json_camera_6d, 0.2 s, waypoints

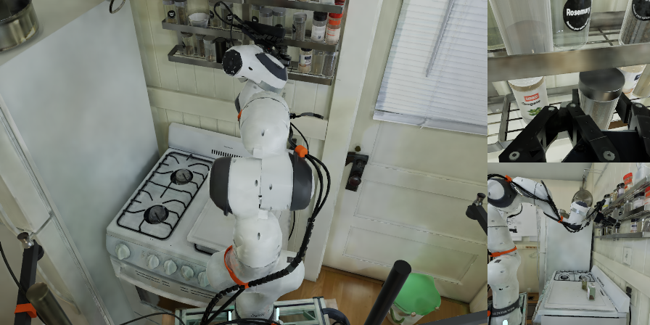R 125 -361 1336, 45 -29 84, 87 33 -36, 44. Camera 1236, 0 -73 -68
{"arm": {"position": [0.125, -0.361, 1.336], "rotation": [0.175, -0.898, -0.405, 0.874, 0.331, -0.356], "gripper": 0.044}}

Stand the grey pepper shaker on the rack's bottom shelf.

{"arm": {"position": [0.137, -0.386, 1.363], "rotation": [0.173, -0.895, -0.411, 0.870, 0.334, -0.362], "gripper": 0.004}}
